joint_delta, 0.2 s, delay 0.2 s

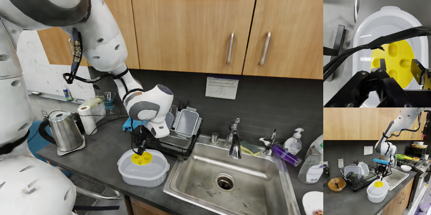R joints -3 10 -4 -144 37 141 39, 422 6 167, -7 38 -92, 98 19 0, 44. Camera -57 -327 697, 81 36 -47, 38 -92 -6

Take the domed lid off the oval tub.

R498544509510535522462500
